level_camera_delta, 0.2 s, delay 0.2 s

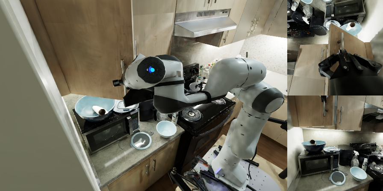R -93 338 588, -33 54 78, -91 2 -41, 13. Camera 1061, 0 58 81, 100 0 0

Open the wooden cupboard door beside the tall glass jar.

R483501448501508504487
